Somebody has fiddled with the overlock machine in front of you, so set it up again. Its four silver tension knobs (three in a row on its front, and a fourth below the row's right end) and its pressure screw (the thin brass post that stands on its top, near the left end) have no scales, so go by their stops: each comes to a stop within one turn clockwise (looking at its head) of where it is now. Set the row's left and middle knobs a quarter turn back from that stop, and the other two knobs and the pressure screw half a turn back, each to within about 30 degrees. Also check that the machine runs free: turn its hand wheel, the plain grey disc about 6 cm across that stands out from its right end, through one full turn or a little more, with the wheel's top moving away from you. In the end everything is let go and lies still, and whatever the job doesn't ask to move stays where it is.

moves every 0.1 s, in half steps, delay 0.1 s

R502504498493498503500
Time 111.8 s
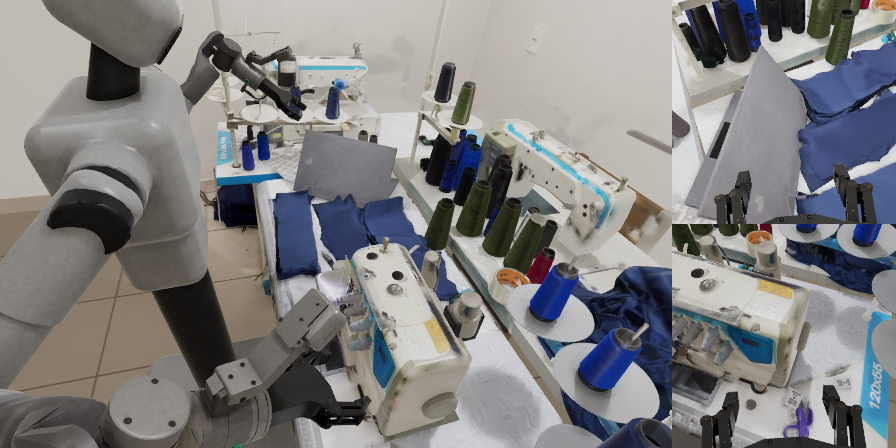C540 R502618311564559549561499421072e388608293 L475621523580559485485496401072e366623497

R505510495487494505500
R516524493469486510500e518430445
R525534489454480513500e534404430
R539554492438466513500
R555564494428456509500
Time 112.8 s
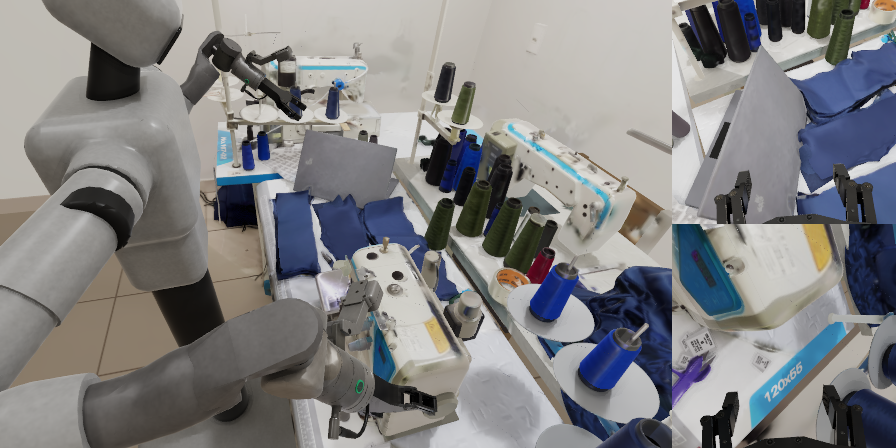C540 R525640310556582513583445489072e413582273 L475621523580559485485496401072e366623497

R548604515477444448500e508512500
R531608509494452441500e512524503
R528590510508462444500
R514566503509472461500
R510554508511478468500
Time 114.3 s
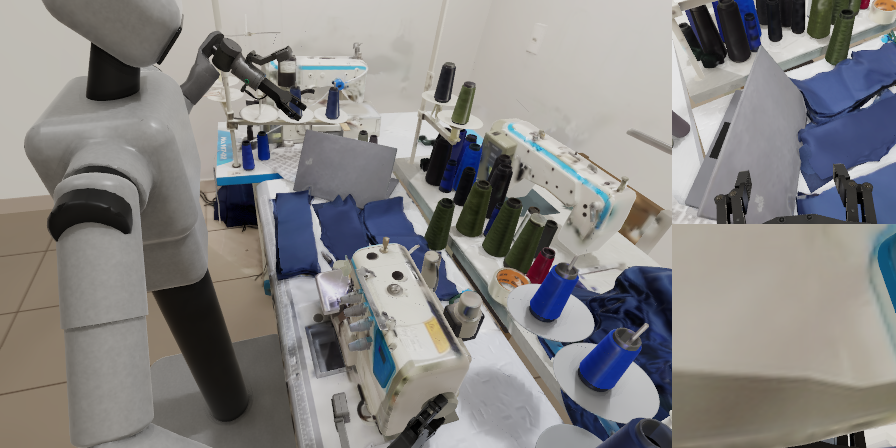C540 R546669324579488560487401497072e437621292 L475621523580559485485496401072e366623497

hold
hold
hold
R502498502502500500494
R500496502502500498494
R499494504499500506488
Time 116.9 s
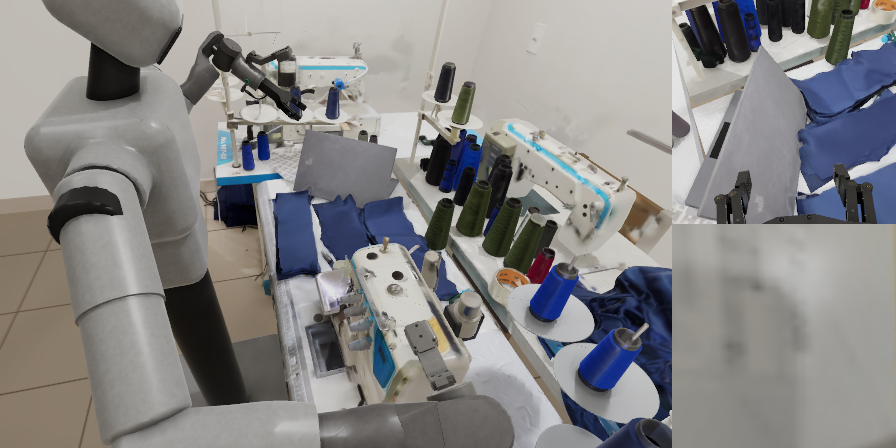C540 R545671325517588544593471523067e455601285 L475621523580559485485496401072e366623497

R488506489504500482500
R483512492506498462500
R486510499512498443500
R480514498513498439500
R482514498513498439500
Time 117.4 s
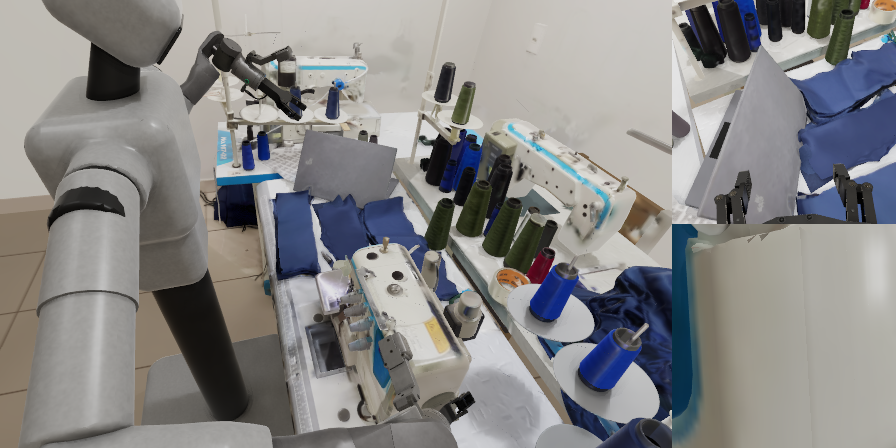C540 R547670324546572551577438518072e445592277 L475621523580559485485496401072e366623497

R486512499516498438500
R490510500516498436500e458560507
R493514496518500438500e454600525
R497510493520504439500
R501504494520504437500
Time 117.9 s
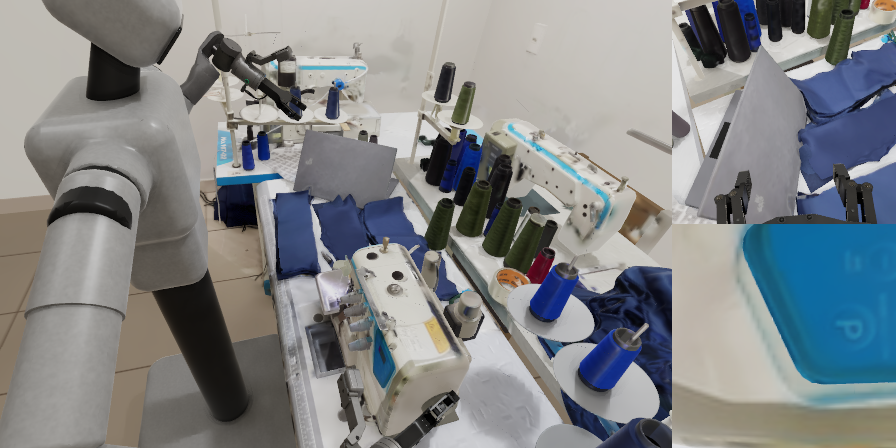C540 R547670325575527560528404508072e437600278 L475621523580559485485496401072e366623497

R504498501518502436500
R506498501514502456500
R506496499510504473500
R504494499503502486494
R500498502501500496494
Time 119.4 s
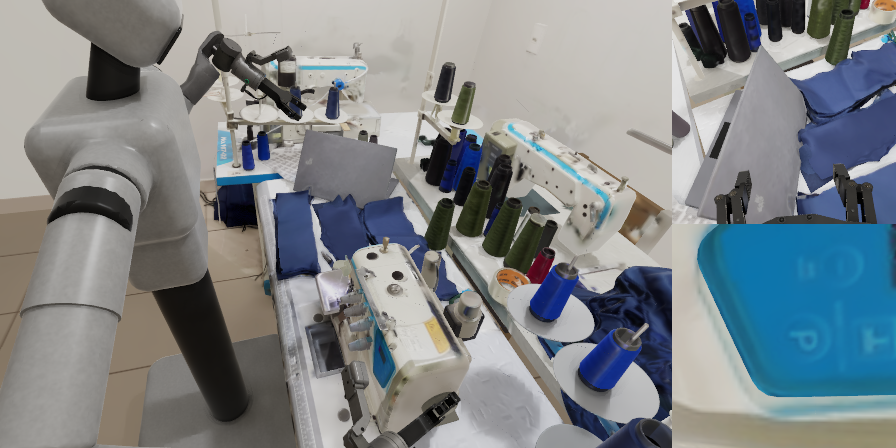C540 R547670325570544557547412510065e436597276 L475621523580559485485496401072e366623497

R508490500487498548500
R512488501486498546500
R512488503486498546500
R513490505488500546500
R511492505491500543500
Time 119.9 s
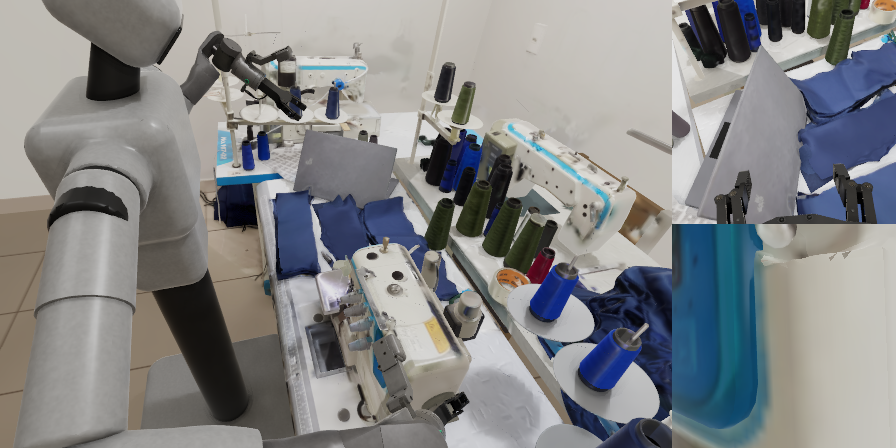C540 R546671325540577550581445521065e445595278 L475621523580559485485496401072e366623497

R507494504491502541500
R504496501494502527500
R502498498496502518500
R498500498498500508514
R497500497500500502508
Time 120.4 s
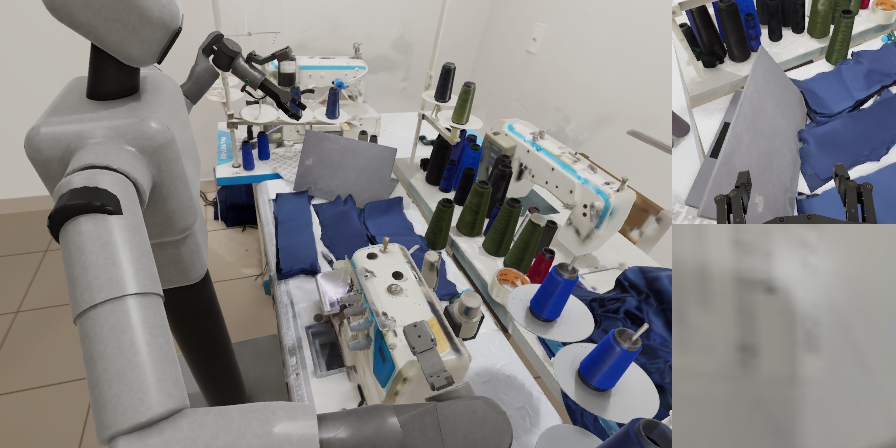C540 R545671324517588544593470523065e455601285 L475621523580559485485496401072e366623497

R493504494502500490507e480472477
R489506494504500480500e465462466
R483512492508500463500
R484512500514498446500
R480514496513498439500
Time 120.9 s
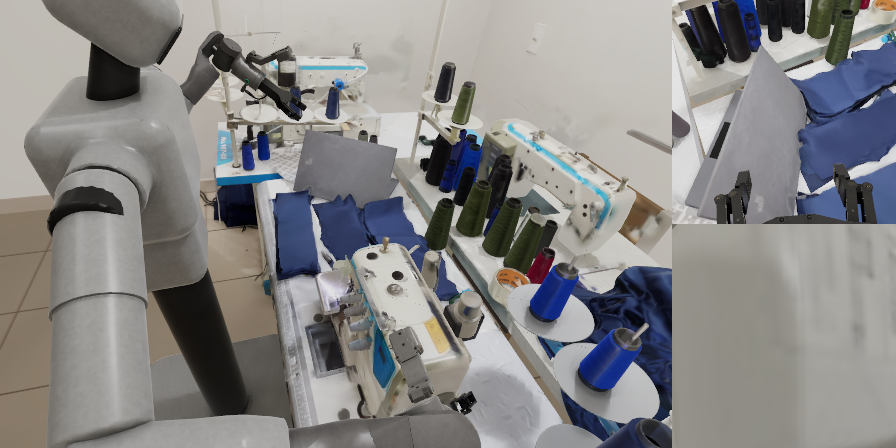C540 R547670324537578550583448519072e448595279 L475621523580559485485496401072e366623497

R484514499513498439500
R488512499514498437500
R488512499516498436500
R493512496518500438500
R497514493519502441500
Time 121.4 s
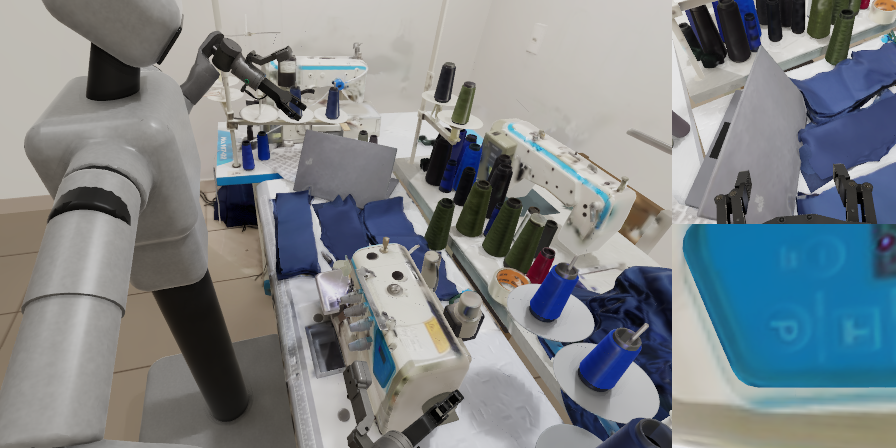C540 R547669325572537559538408511072e439594277 L475621523580559485485496401072e366623497

R500506498520502439500e479628561
R504500501518504436500e503626580
R505494497514506454500
R504494499510504473500
R502494498503500488500
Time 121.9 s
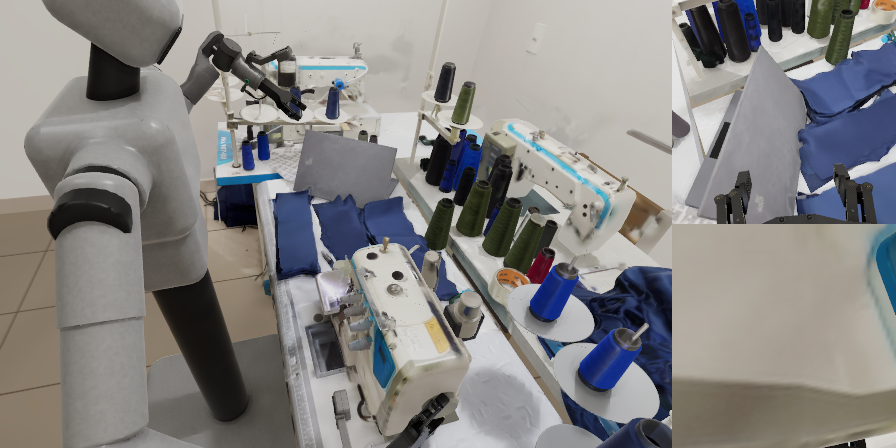C540 R547669325579490560490401497072e437619290 L475621523580559485485496401072e366623497

hold
hold
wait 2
R500498498500500498494
R500498498500500498494
R500496502499502506488
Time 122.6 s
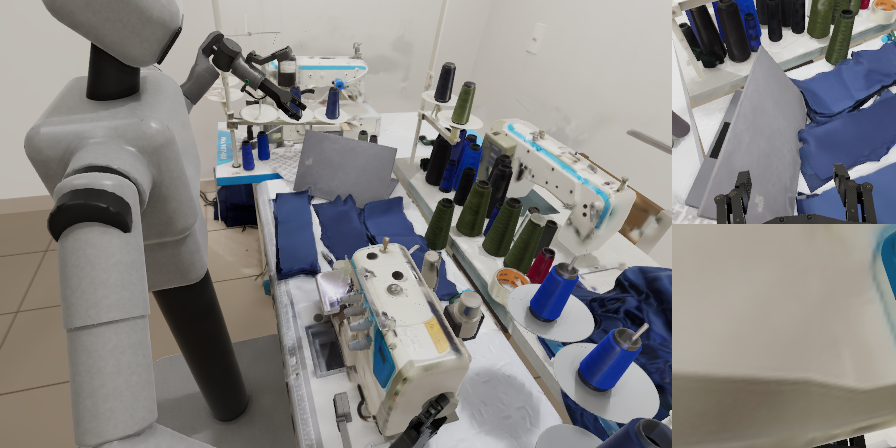C540 R547668324579487560486401497069e438619291 L475621523580559485485496401072e366623497

R497494505497500514488
R494494507494498527488
R494494507491498539494
R496494507488498546494
R496494507487498548494
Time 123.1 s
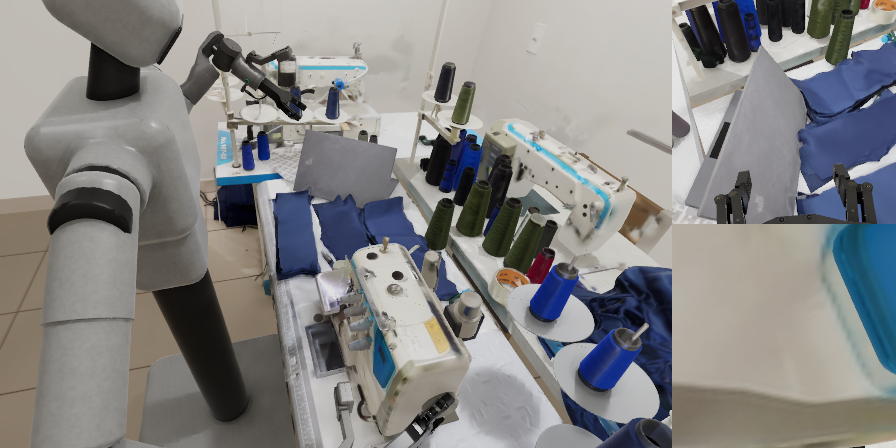C540 R547669325580510559511401502066e434610283 L475621523580559485485496401072e366623497

R499494506487496548504
R501494504488496546500e517436477
R503492503488498546500e521448486
R506490501487498548500
R510490502487498548500
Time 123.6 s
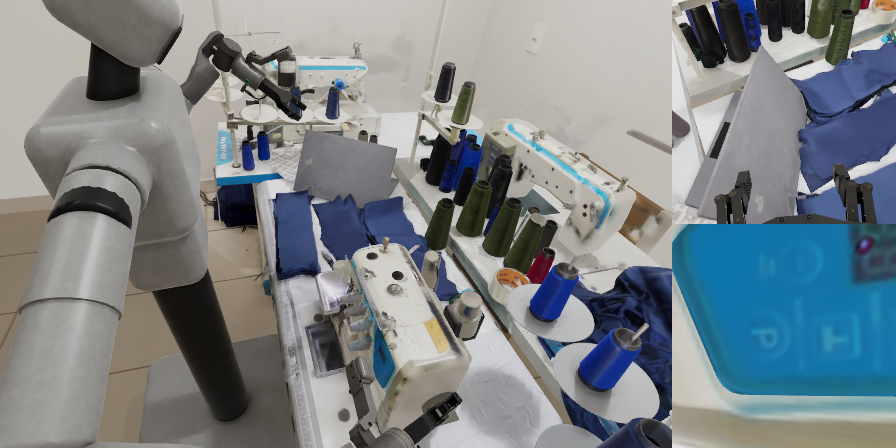C540 R547670325565551556554417513066e438594276 L475621523580559485485496401072e366623497

R512488503488498546500
R514488503488500545500
R515490505488500545500
R511492505491500543500
R509494504491502541500
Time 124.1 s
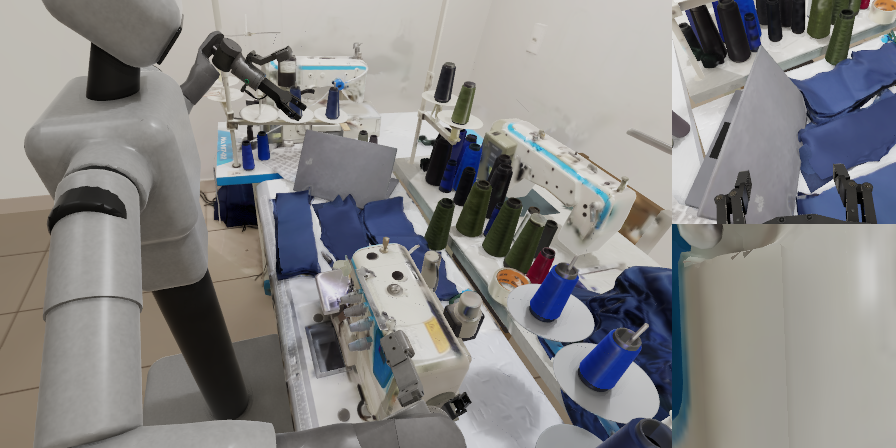C540 R546671324533581548585452522066e447596279 L475621523580559485485496401072e366623497

R506496501494502529500
R502498500496502518500
R500500498499502506514
R498502498500502502508
R495504495502500490506e482474478
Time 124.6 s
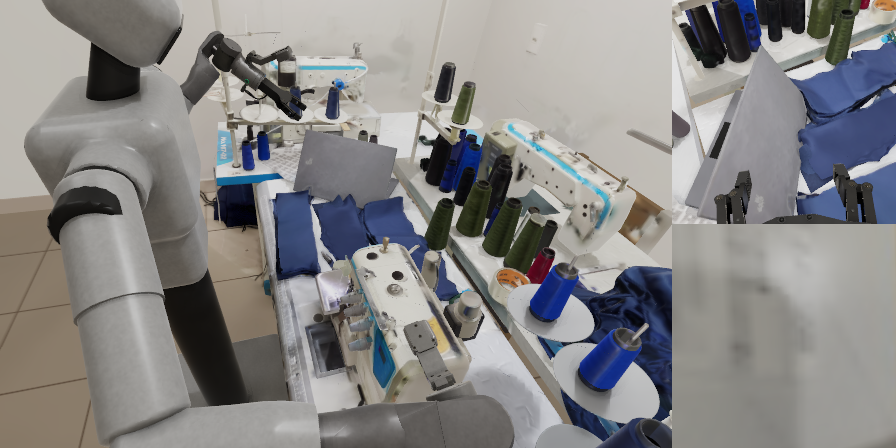C540 R545671324517588544593471523069e455600284 L475621523580559485485496401072e366623497

R491506494506500481500e466462466
R486512491508500463500
R486514499512500443500
R482512498513498439500
R484512499514498437500
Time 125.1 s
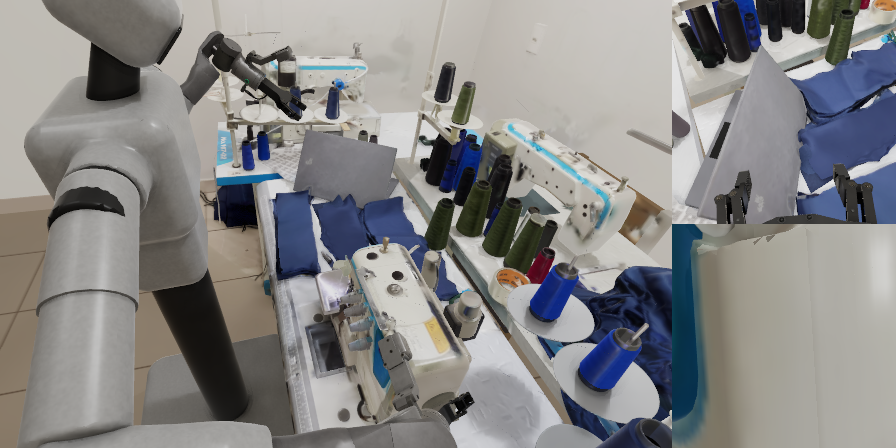C540 R547670324546573551577439518072e445592277 L475621523580559485485496401072e366623497

R490512498514498436500
R492508498516498434500e459562508
R495510495518500436500e456602523
R500508490520504437500
R505502495520504437500
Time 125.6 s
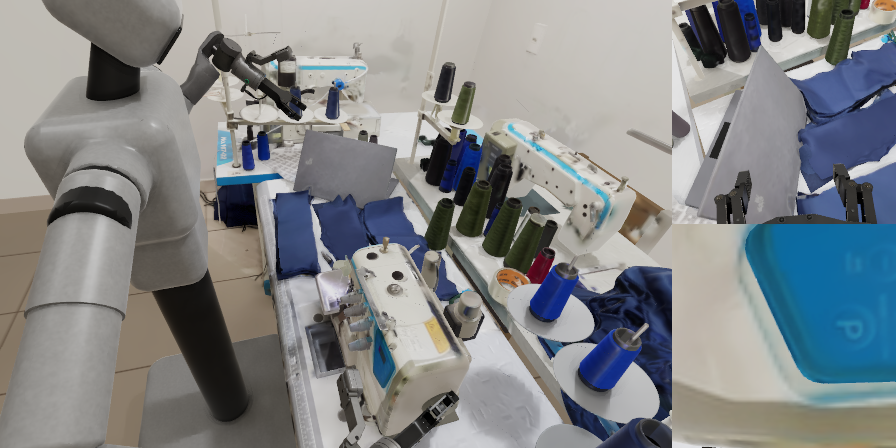C540 R547670325575527560528404509072e437599278 L475621523580559485485496401072e366623497

R506500499520504437500
R506498499514504454500
R506496499508504473500
R504492499503502486494
R500496502501500496494
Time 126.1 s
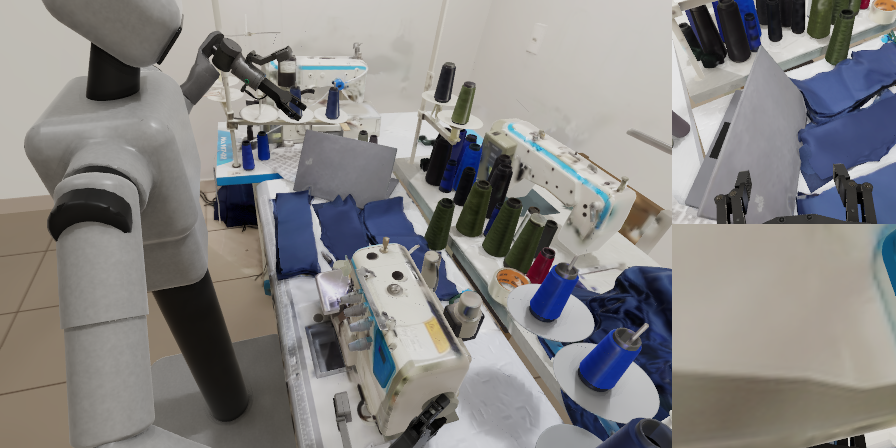C540 R547669324579488560488401497072e438619290 L475621523580559485485496401072e366623497

R498494502499500506488
R497492503497500512488
R495494503494500527488
R495492505490498539494
R496494507488496545494
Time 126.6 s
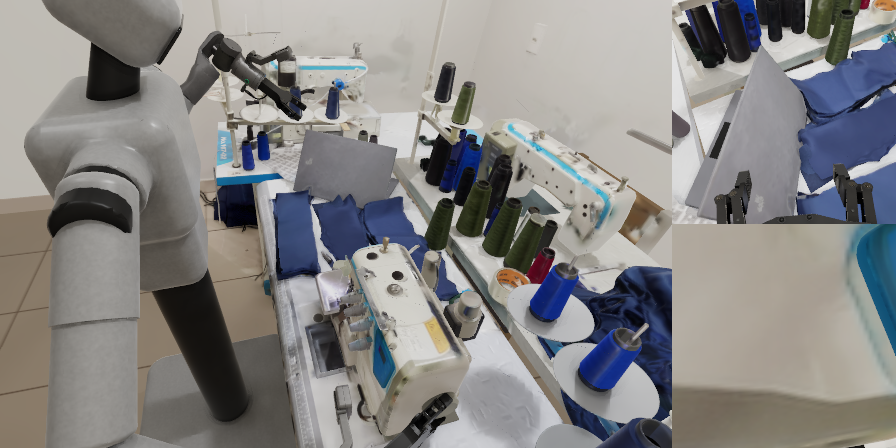C540 R547669325581502559502400500065e435613285 L475621523580559485485496401072e366623497

R499494506488498546494e492428459
R501494504487498548504e503430468
R502494502487498548500
R503492503487498548500
R506490501487498548500
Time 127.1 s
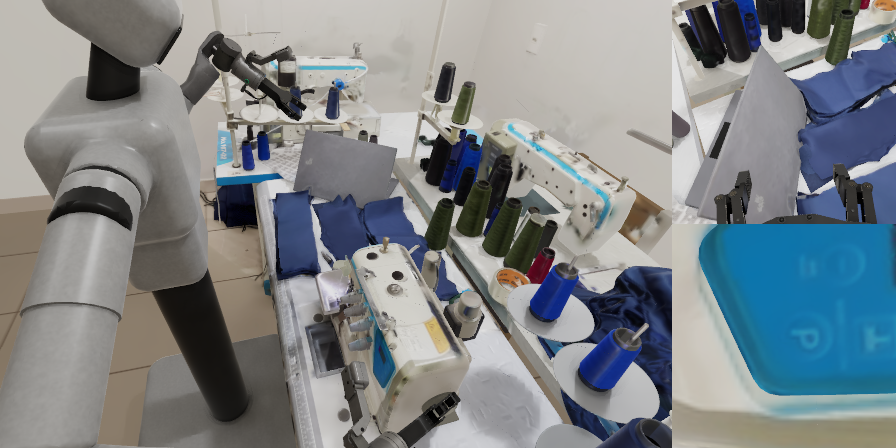C540 R547670325570544557547412511064e436596276 L475621523580559485485496401072e366623497

R508490500488498546500
R512488501488498546500
R514488503488498546500
R515490505488500545500
R513492505491502543500
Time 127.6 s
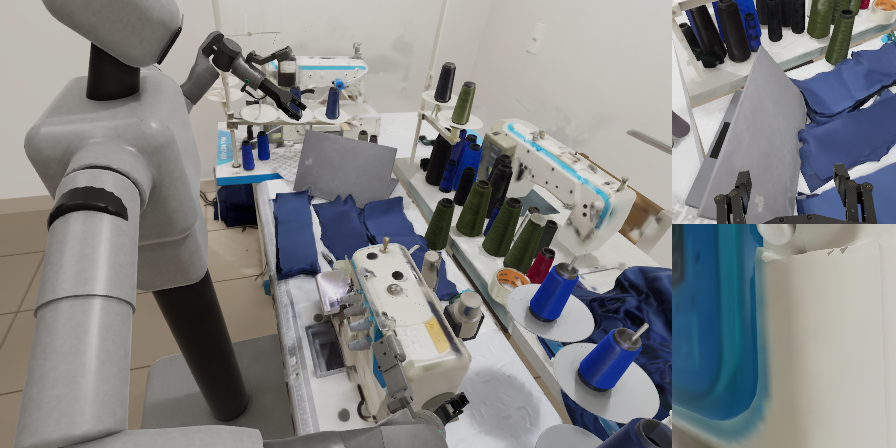C540 R546671324540577550581445521064e445594278 L475621523580559485485496401072e366623497

R509494504491502541500
R506496501494502527500
R504498501497502516504
R500500498499500506514
R498500498502500502510
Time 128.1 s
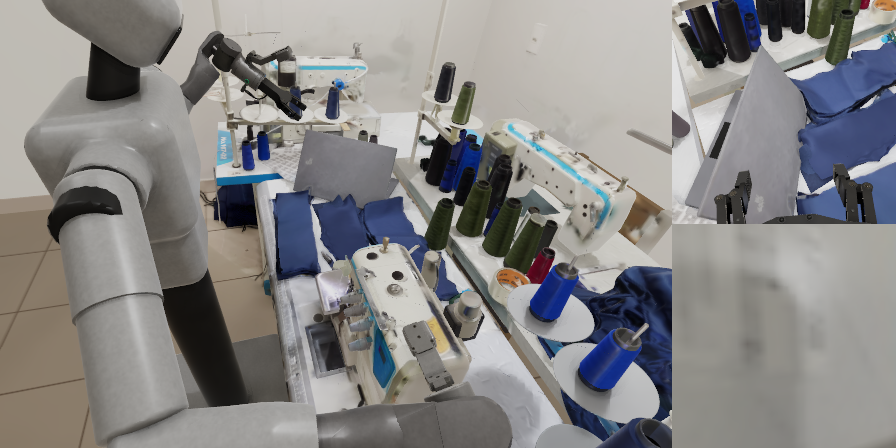C540 R545671324517588544593470523064e455600284 L475621523580559485485496401072e366623497

R495504497504500491508e482474480
R493506494504502480500e466464466
R486512491506500462500
R486512499512498443500
R484514497513498439500
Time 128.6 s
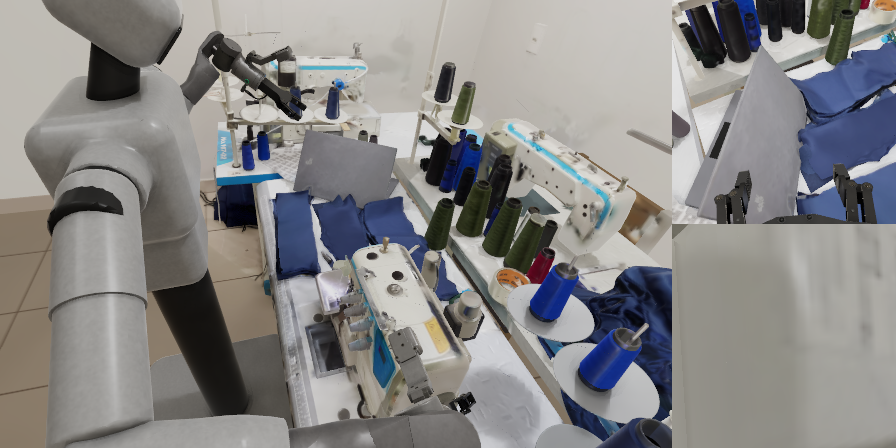C540 R547670324537579549583448520072e448594279 L475621523580559485485496401072e366623497

R486512499514498437500
R488512497516500436500
R492508498518500436500
R495512495518500436500e458600524
R499512494518502438500e464624543
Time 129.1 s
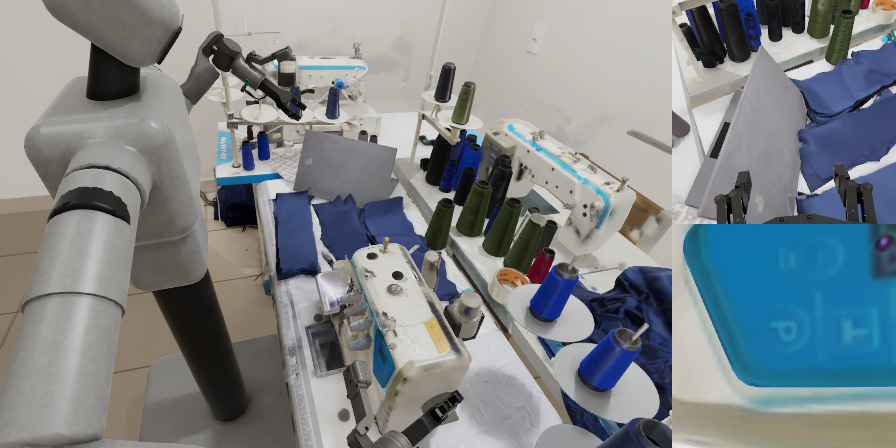C540 R547670325572538559539409511073e439593277 L475621523580559485485496401072e366623497

R504504493520504437500
R507496497518504434500
R504496499514504454500
R506494501510504473500
R505492497503502486500
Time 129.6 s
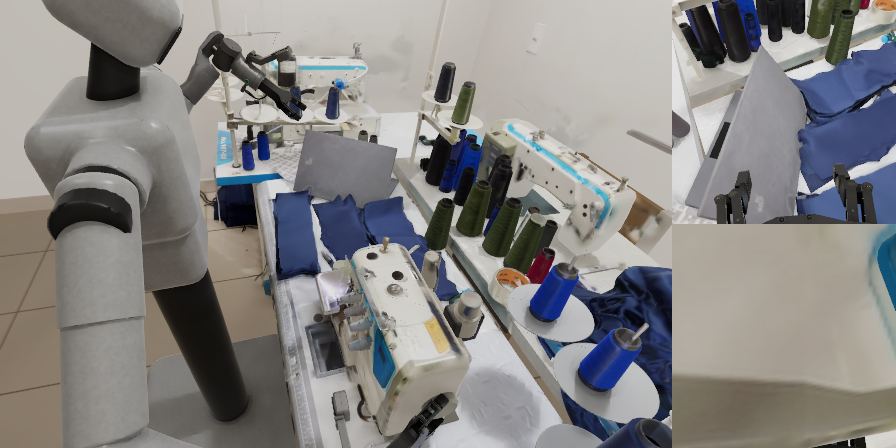C540 R547669325579491560490401498073e437618289 L475621523580559485485496401072e366623497

R502500500
hold
hold
R500498502502500500494
R500496502502500500494
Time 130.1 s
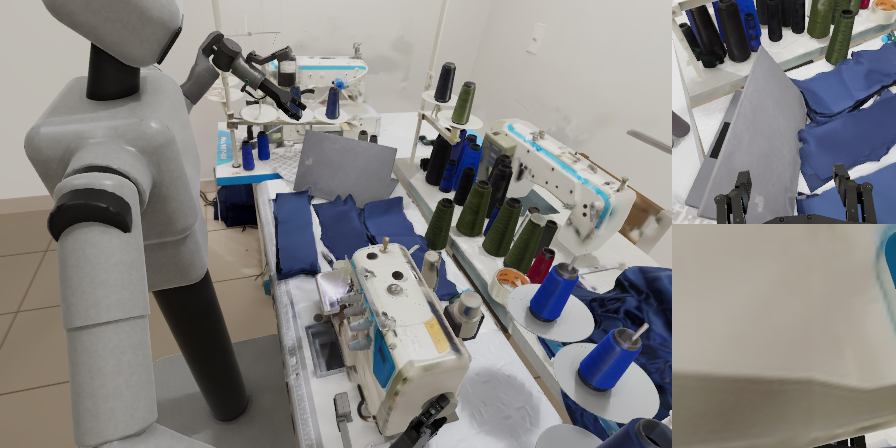C540 R547669324579487560487401497072e438620291 L475621523580559485485496401072e366623497

R497494503499500506488
R495494503497500512488
R495492503492498527488
R497494505490498539488
R497494505488498546494
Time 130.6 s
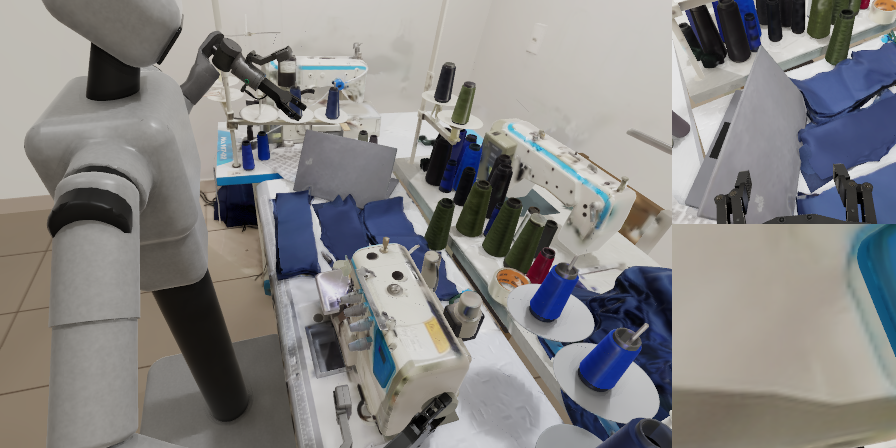C540 R547669325581501559502400500063e435613285 L475621523580559485485496401072e366623497

R499494504487498548494
R501494504487496548494
R503494503487498548504
R506492501487498548500
R506490499485498548500e524464493
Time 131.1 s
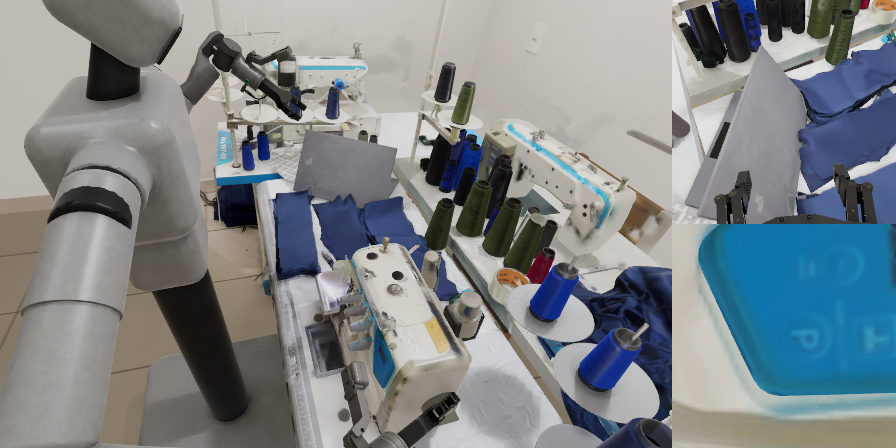C540 R547670325570543557546412510062e437595276 L475621523580559485485496401072e366623497

R508490500485498548500e524490503
R512488503488498546500
R514488503488498546500
R513488505488500546500
R511490505491502543500
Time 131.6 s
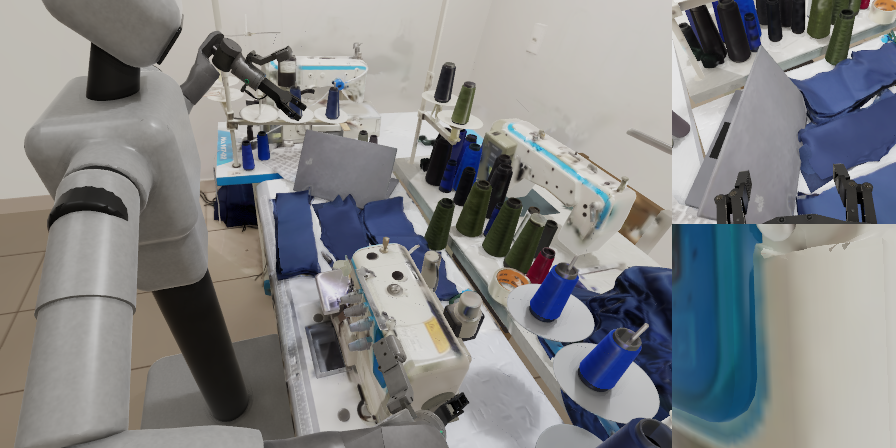C540 R546671324540577550581445521062e445594278 L475621523580559485485496401072e366623497

R507494504491502541500
R502496500494502529500
R498498500496500518500
R498500500501500506500
hold
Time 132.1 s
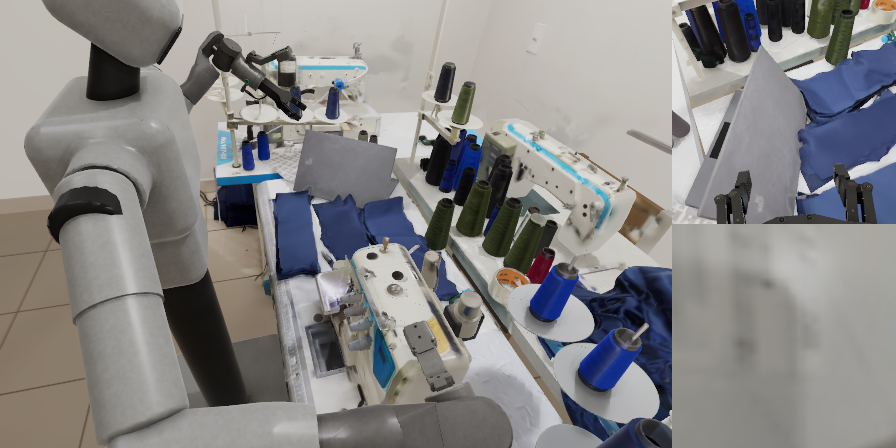C540 R545671324517588544593470523062e456601285 L475621523580559485485496401072e366623497

hold
hold
hold
R498500498500500500514
R498500498500500500512
R494496482500500498509
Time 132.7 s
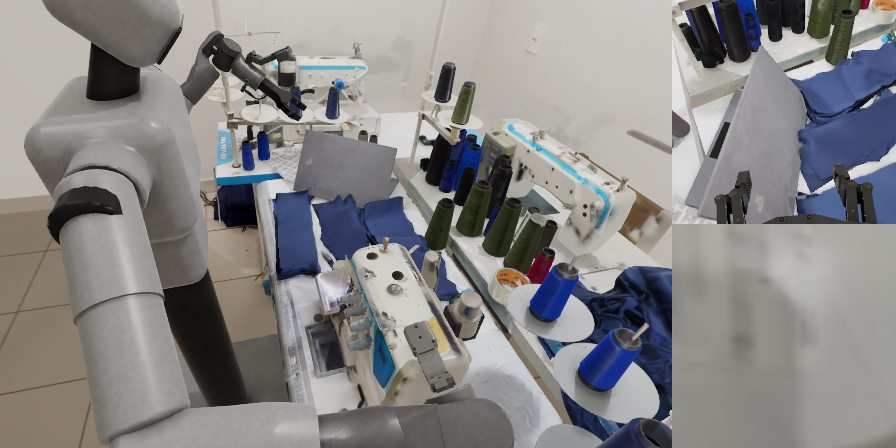C540 R545671324517588545593470523067e455600285 L475621523580559485485496401072e366623497

R490494469503498497500
R476496452515496479500e452448457
R463500443527494463500e430426444
R443520432520492457500
R447520462517494467500
